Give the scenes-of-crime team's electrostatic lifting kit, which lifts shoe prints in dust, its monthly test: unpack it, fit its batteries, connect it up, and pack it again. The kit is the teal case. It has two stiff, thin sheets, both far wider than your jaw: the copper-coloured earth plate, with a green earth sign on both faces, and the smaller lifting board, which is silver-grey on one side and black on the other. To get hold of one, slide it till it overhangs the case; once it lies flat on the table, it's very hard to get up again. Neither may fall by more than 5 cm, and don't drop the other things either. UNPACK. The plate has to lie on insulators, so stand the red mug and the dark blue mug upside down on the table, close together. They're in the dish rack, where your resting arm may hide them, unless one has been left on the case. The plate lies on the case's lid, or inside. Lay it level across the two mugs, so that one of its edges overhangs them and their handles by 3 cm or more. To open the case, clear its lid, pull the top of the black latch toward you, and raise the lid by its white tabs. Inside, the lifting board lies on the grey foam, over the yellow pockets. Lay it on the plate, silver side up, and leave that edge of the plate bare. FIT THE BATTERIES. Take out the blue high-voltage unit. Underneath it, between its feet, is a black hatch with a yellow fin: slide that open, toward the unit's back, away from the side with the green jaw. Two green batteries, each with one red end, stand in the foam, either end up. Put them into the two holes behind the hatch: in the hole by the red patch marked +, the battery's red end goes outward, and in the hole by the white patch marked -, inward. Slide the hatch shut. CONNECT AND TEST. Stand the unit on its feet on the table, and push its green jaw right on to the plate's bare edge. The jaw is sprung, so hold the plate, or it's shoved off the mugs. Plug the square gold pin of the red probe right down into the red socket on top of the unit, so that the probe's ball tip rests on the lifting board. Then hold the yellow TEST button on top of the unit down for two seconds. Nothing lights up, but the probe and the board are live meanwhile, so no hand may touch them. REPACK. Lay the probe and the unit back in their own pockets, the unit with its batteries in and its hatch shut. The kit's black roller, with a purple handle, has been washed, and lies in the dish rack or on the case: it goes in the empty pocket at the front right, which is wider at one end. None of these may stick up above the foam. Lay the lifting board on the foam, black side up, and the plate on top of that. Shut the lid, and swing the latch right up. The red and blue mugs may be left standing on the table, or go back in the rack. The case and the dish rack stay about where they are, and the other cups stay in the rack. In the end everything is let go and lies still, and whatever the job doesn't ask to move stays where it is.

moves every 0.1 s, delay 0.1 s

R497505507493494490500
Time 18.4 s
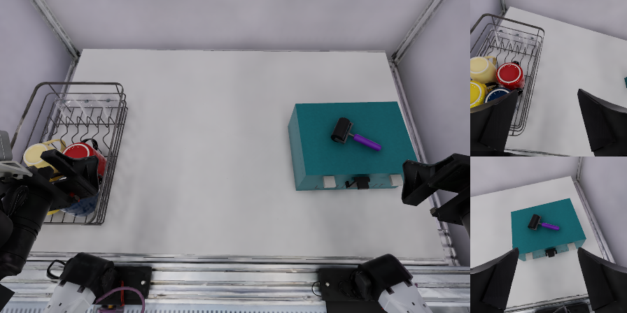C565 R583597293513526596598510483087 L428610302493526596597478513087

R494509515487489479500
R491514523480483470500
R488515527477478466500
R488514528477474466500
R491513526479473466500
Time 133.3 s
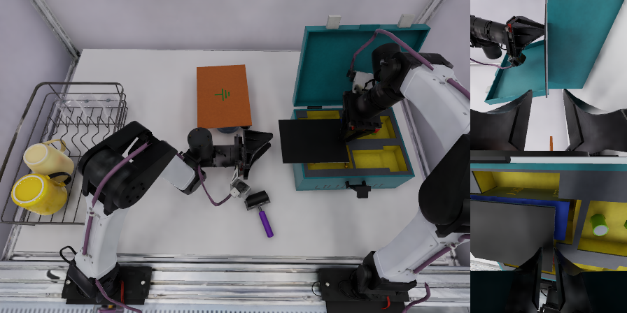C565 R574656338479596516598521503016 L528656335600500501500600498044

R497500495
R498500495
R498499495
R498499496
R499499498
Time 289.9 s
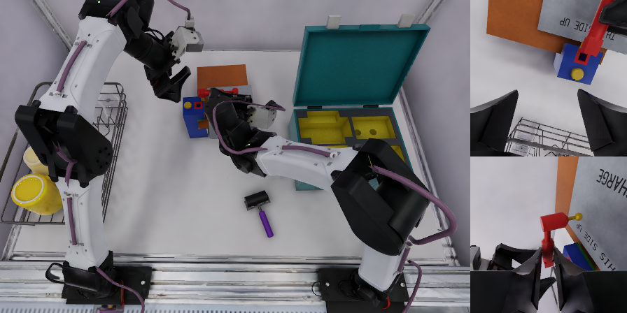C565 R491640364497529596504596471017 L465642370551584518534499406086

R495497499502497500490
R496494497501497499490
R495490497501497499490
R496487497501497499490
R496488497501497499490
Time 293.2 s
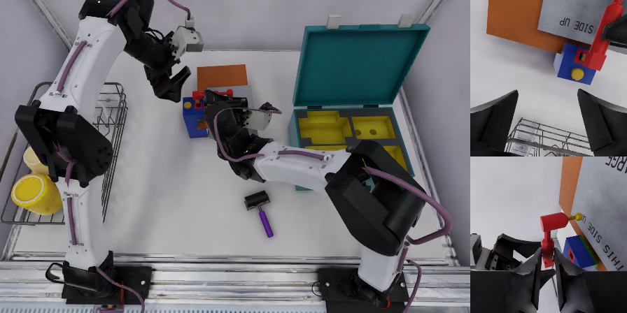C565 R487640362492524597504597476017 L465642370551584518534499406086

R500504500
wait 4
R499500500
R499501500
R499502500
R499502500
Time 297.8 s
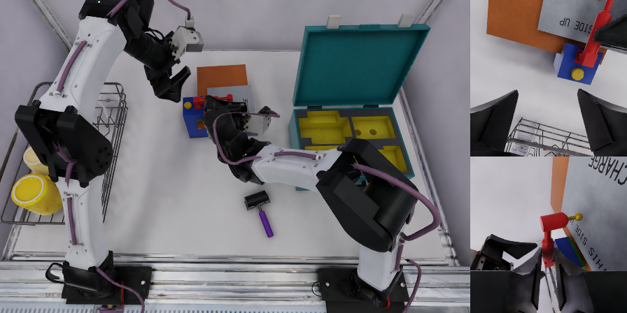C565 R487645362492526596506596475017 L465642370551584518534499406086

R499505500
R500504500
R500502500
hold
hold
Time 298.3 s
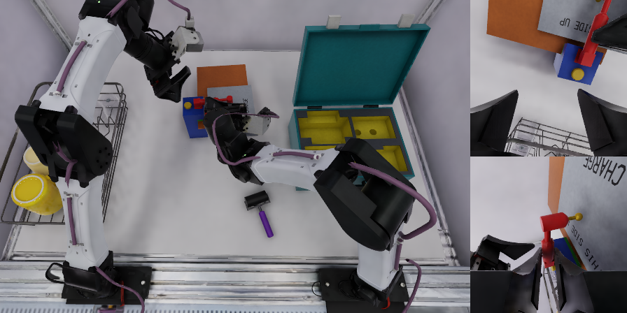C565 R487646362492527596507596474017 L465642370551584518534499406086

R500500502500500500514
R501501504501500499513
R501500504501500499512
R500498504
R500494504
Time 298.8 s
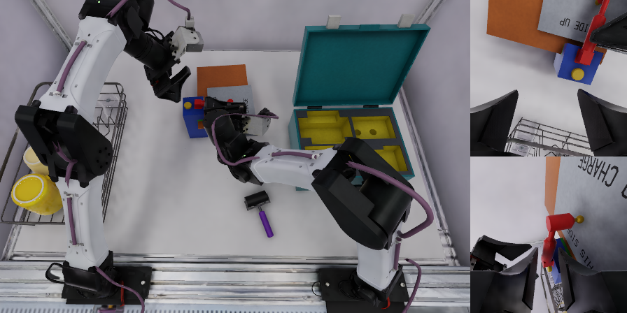C565 R487648362493528596509596473029 L465642370551584518534499406086

R500493504
R501492500
R501491497
R501490494502499502500
R502489490502499502500
R502486489503499502500
R502483487503498502500
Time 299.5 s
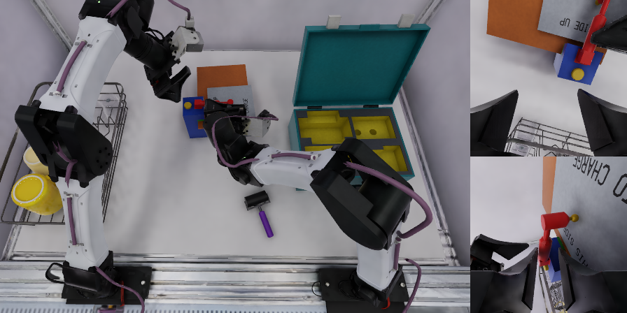C565 R487649361492528596509596473029 L465642370551584518534499406086

R502483489
R502483492
R502475492503499503500
R502466490504499505500
R503457485505498506500
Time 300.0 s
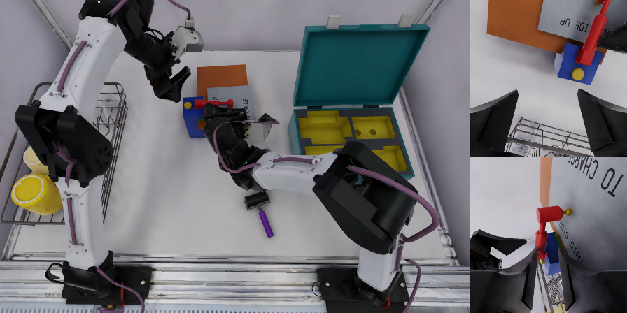C565 R487649357491528596511596473030 L465642370551584518534499406086

R503451481506497507500
R504451476506497508500
R505453472506496507500
R505465479505497506500
R504473488504498504500
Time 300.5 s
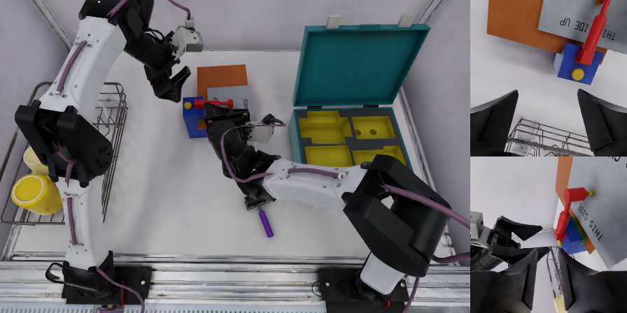C565 R487639350486524596507597477030 L465642370551584518534499406086

R504481497503500503500
R504486499502500503500
R504486499502500503500
R504486499502500503500
R503486499502500503500
R502487500502500503500
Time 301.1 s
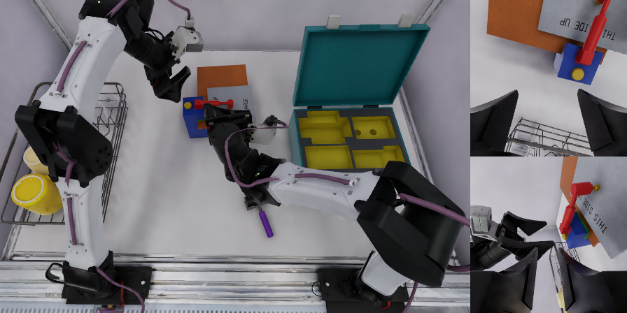C565 R488635347484522596506598479030 L465642370551584518534499406086

R501492501
R501498501
hold
hold
hold
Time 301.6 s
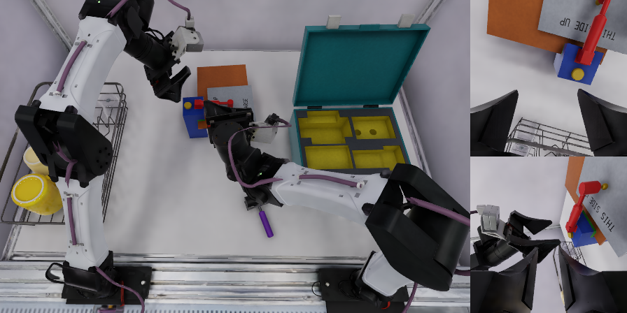C565 R488632347483521596504598480030 L465642370551584518534499406086

hold
hold
hold
hold
hold
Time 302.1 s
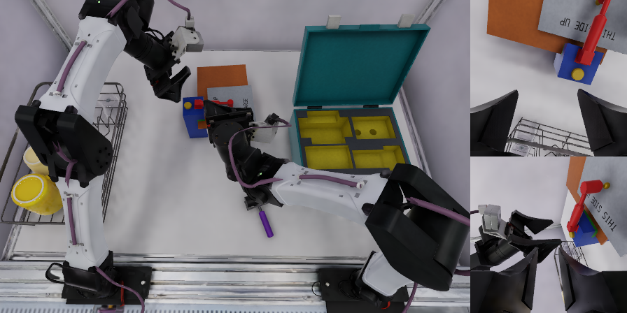C565 R488632347483520597503598480030 L465642370551584518534499406086

L500492499502500500500
L500484499504500499500
L505485493505500499460
L510485486506500499460
L514487481506500499460
L515483483508500498460
L513482490509499498460
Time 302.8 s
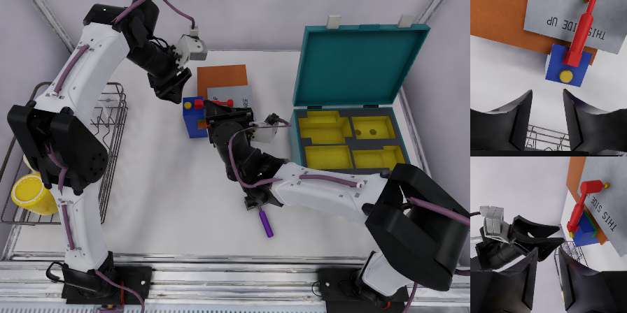C565 R488632347483520597503598480030 L468644365551585515532498405035

L506485497508498499474
L504488498507497499500
L503490498506497499500
L503490494505497500500
L505486494506498499500
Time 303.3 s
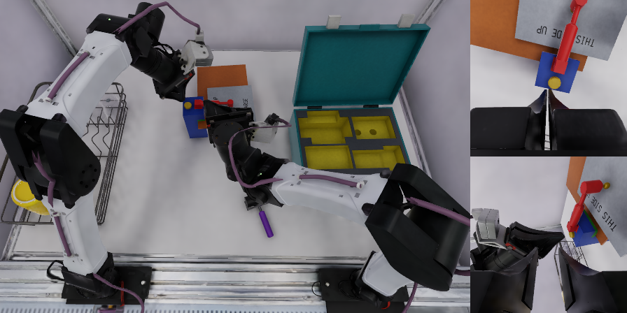C565 R488632347483520597503598480030 L471644362552583518532500405000

L505486494506498499500
L504487494506498499500
L502487496505498500500
L500487499505498500500
L499487500505498500500
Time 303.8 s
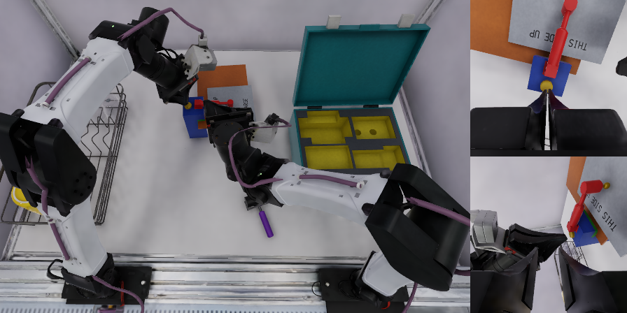C565 R488632347483520597503598480030 L473644360553583519532501405000

L498487500505498500500
L498487499504498500500
L498487499504498500500
L498487499504499500500
L499492500
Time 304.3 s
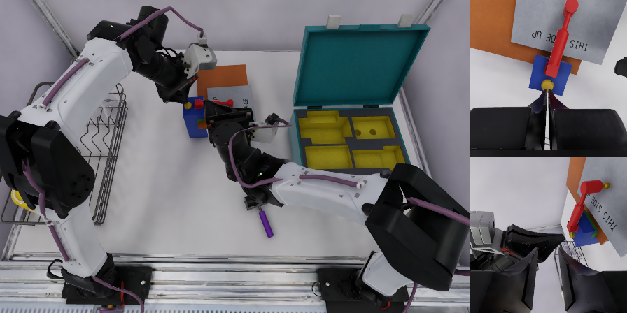C565 R488632347483520597503598480030 L473642360552582522534504406000

L500498500
L500504500
L500505500
L500504500
L500503501
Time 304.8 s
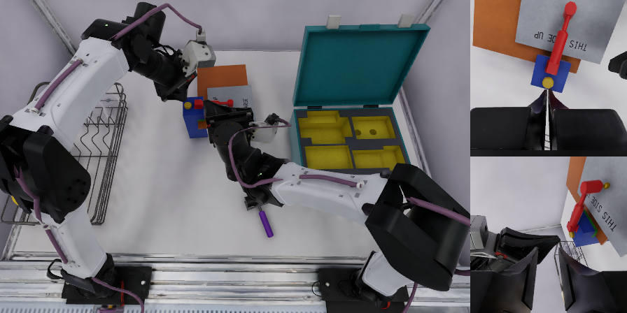C565 R488632347483520597503598480030 L473640360552582524534506406000

L500503501
L500503500
L500503500
L500503500
L500503500
L500507501497500501500
L500512502496500501500
L500516504494500502500
L499516504493500502500
L499512503494500501500
L498510500495500501500
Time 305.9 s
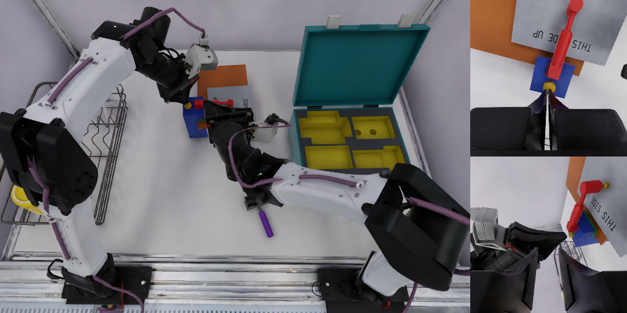C565 R488632347483520596504598480030 L473645361551584520534502406000

L497508497496500501500
L497510496495500502500
L496511496495500502500
L495514494494499502500
L495515493493499503500
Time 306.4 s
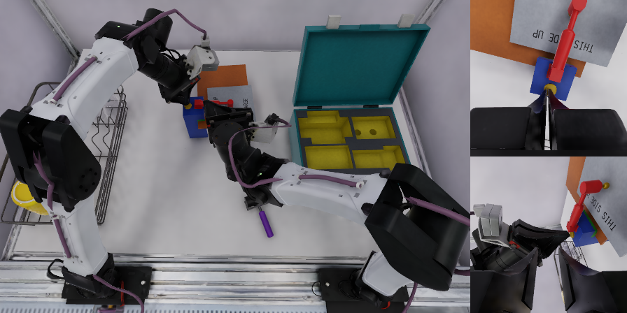C565 R488632347483520596504598480030 L473647361551584519534501406000

L494516492493499503500
L494516492493499503500
L494515492493499503500
L494515492493499503500
L494515492493499503500
L494515492493499503500
L494515492493499503500
L494514493493499503500
L495513493494499503500
L496513493494500503500
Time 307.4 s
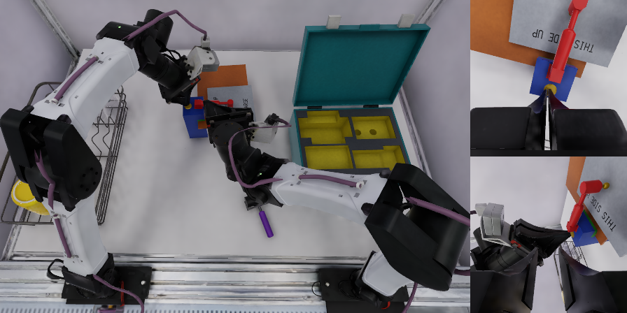C565 R488632347483520596504598480030 L473647361551584518534500406000

L496512493495500503500
L495512494495500503500
L495512494495500503500
L496512494495500503500
L496512493495500503500
L496512493495500503500
L495512494495500503500
L495512494495500503500
L495512494495500502500
L496512493495500502500
L496512493495500503500
L497512493495500502500
L497512493495500502500
L496512493495500503500
L497512493495500503500
L497512493495500502500
L496512493495500502500
L496512494495500502500
L496512493495500503500
L497512493495500503500
L497512493495500502500
L496512493495500502500
L495512494495500503500
L496512493495500503500
L496512493495500502500
L496512493495500502500
L494501495498499501500
L492489497502498500500
L493476500507501495500
L494463504513503490500
L496454507518508484500
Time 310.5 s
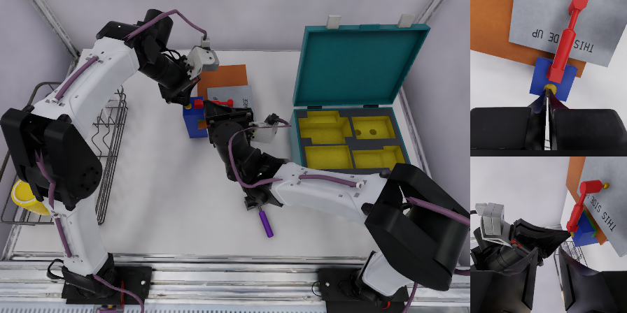C565 R488632347483520596504598480030 L473647361551584518534500406000

L500447510523512480500
L505447512527515477540
L510445513530518474540
R491499505498491489500 L507454510529517474540
R481498510496482478500 L503462508527516475540
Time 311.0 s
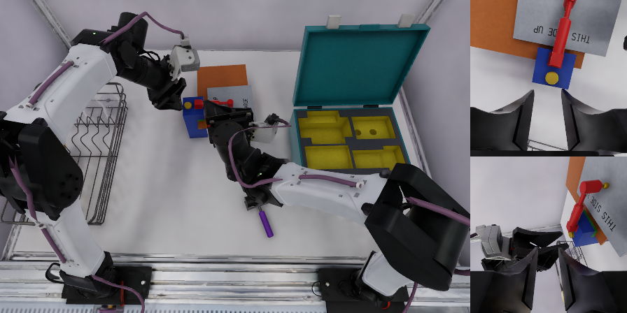C565 R488632347483520596504598480030 L468644361565573521527503404040

R477498514495473470500 L500473504522512480540
R475495515495468467500 L500479503518510484530
R481501510494463465500 L502479503515507487509
R485508506493460463500 L502479503513506489500
R494509506494456465471 L500482503511504490500
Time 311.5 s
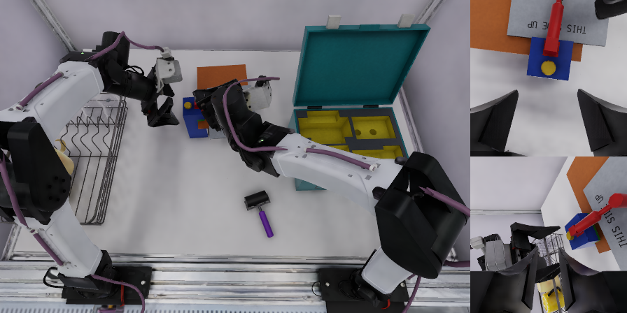C565 R482631354465534587540590481030 L465650359576562519522503402086

R501507507494454467471 L500485502510503491500
R513506517495453472482 L502482504510503492500
R522505526496454476500 L505476506511503493500
R527509530496462483500 L507470510513504493500
R529512530497471489500 L507470510513504493500
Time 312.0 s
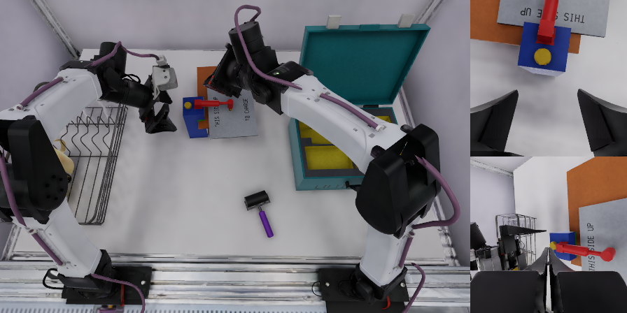C565 R487631367445554564572570502000 L463654356577561518523500403086

R524514522497480494500 L507470510513504493500
R518511520499487497500 L507470510513504493500
R510514515498491499500 L506472509512503494500
R505518513498494499500 L504475507510502496500
R501528508496495499500 L502480504507501497500
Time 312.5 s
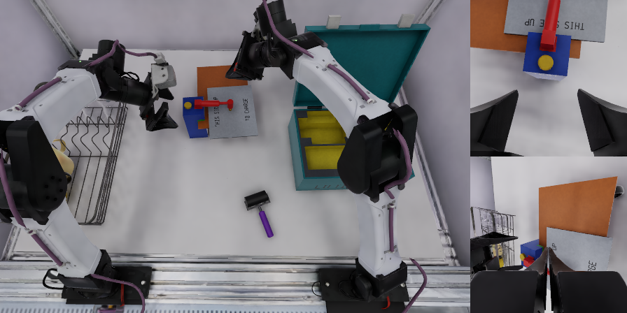C565 R498641379442563551577563509000 L464651358580556520520505402086

R499535504494496498500 L501489502503501499500
R499522502496497499500 L500498501
R499505503 L499503501
R498488503503498502500 L499504500
R498483504504498503500 L499506499497499501500
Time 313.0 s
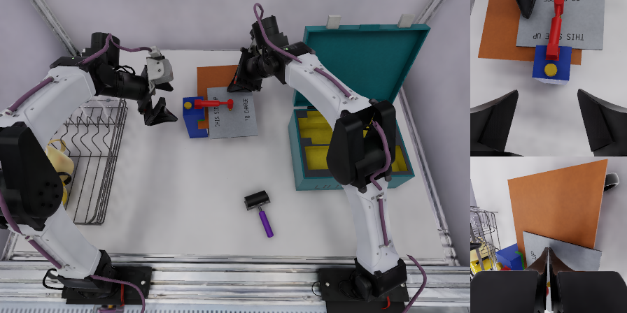C565 R499655379444570544579561505000 L465645359582553522519511403086

R498483504504498503500 L499507498497499501500
R497483504504498503500 L499507498497499501500
R498484504504499503500 L499507498497499501500
R498486504503499502500 L499507498
R499490502 L499506499
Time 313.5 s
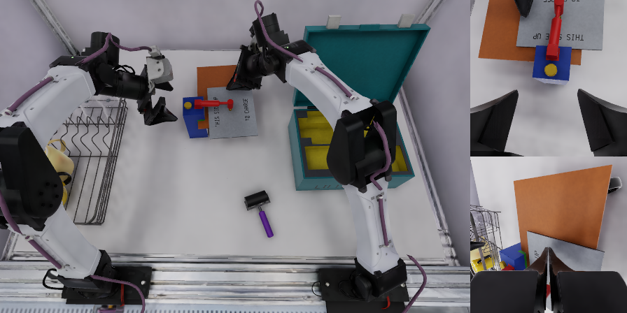C565 R498654380442569544578562507000 L465645359582553522519511402086

R499491502 L499506499
R500496500 L499506499
L499504499
L499503499
L499503499
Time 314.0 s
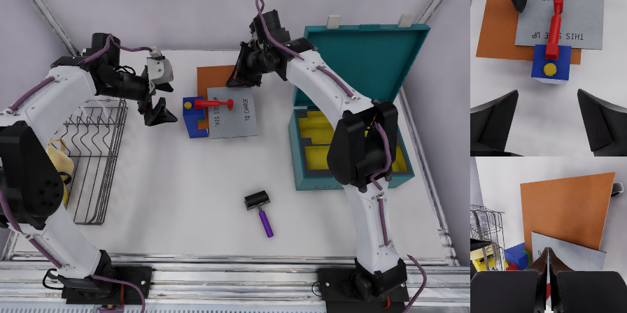C565 R498651381441567545578562508000 L465646359582553522519510402086

L499503499
L500503499
L500502499
hold
hold
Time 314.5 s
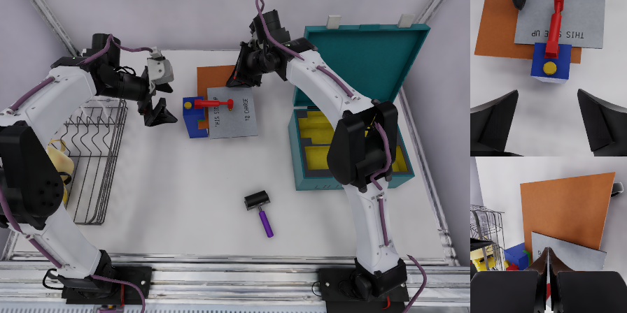C565 R498651381441567545578562508000 L464647359581554522520509402086

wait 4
R500505500499500500500 L506510502497504500500
R500511500497500499500 L512520503493508500500
R500515500497500499500 L517526504491510500500
R500517500496500498500 L519522503493510500500
R500517502497500499500 L518509499497509499500
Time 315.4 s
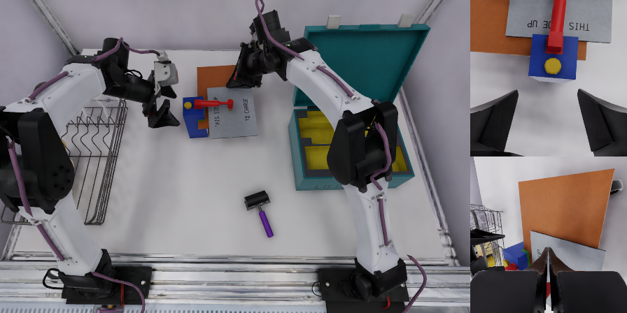C565 R498652380442568544578562508000 L466655361581557514517500401086

R500520501496500498500 L517499499500506499500
R500523502496500498500 L516495502502504498500
R500525501496500498500 L516496503503503498500
R500525502496500498500 L513496504503503498500
R501526501496501498500 L512498505503502498500
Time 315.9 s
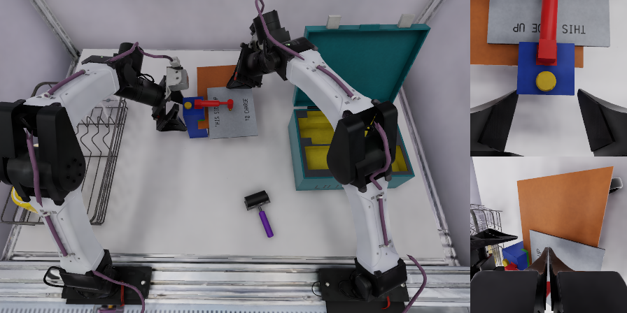C565 R498652380442569544578562507000 L471659359581558507511497401086

R501527501495501497500 L511500505502501498500
R502528500495501497500 L512501505
R502530500495501497500 L513502504
R502530500495501497500 L513503503
R502529500495501497500 L510503502
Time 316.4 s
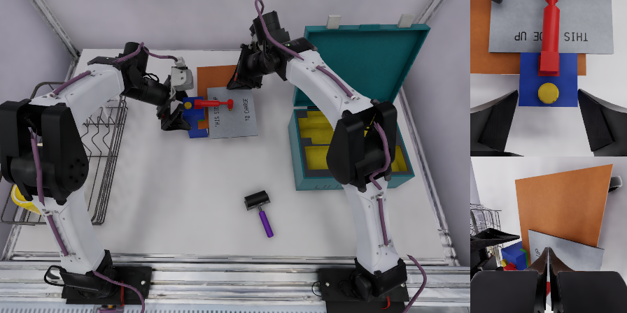C565 R498653380442569543579562507000 L473660360582557508510499401086

R502529500495501497500 L507502502
R502529500495501497500 L505501501
R502529500495501497500 L504500501
R502529500495501497500 L504500501
R502526500495501497500 L504500500
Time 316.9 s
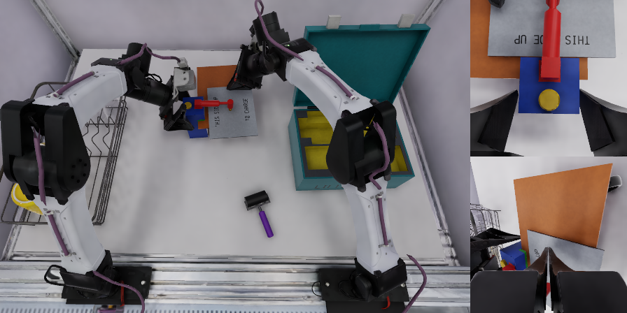C565 R498654379442570542579561506000 L475660361582557508511499401086

R502517500497501498500 L504500500
R502517500497501497500 L503500500
R502516500497501497500
R502516500497501497500
R503516498497501497500
